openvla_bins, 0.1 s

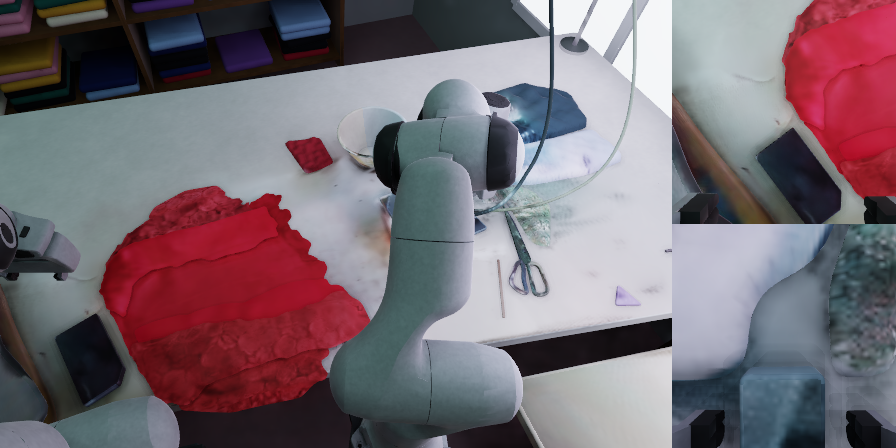R 358 -117 1251, 0 58 81, 32 77 -55, 70. L -560 95 843, 0 58 81, 100 0 0, 78. Camera 979, 0 -58 -82

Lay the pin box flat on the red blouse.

128 128 128 128 128 128 234 128 128 128 128 128 128 255
